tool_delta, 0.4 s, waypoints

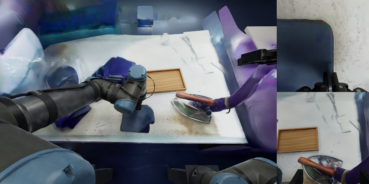R 359 333 284, -1 87 50, 100 1 1, 88. L -5 736 311, 0 100 -1, 4 1 100, 8. Camera 771, -1 88 47, 100 1 0

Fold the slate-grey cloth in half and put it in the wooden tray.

L471542412500500489492
